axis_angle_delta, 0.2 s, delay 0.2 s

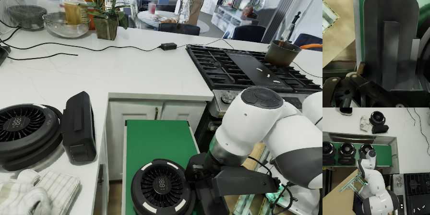R 197 297 -21, 1 1 -100, 66 75 1, 89. Camera 180 637 486, 44 -64 -63, -74 -66 15

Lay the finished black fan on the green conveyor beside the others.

position: -0.3 -0.6 4.9; rotation: -0.83 0.56 0.07 1.2; gripper: 8.5
